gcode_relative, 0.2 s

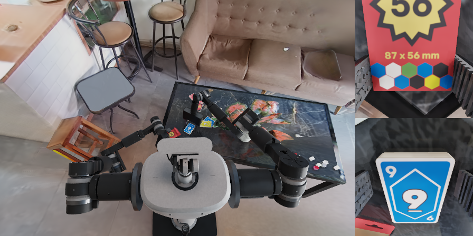R 560 -73 21, -15 10 -98, -55 -83 0, 72. L 468 115 24, 10 -16 -98, -87 -50 0, 61. Camera -192 10 1290, 54 1 -84, -2 -100 -3

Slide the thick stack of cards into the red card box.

T1 G91 G1 X-0.3 Y0.1 Z-3.6 A0.0 B0.0 C0.0 S43.6
T2 G91 G1 X0.0 Y0.0 Z0.0 A0.0 B0.0 C0.0 S19.8
